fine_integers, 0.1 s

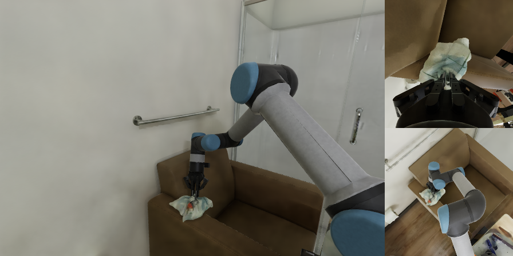R 656 -101 -82, -21 34 -92, -95 -30 10, 10. Camera 150 542 448, 62 -75 -23, -77 -64 2
65571,-10135,-8153,-23509,17544,5710,982

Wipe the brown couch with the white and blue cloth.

65092,-10337,-6199,-23531,17569,5849,0
